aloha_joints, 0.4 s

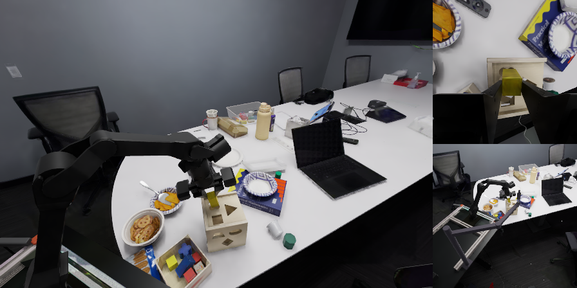R joints -29 118 93 -51 -4 -64, 398 -210 193, 26 -6 -96, 55 -82 19, 26. Camera 32 -416 667, 76 37 -54, 41 -91 -4
[-0.512, 2.055, 1.628, -0.891, -0.077, -1.111, 0.31]

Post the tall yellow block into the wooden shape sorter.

[-0.509, 2.059, 1.615, -0.889, -0.066, -1.100, 0.26]
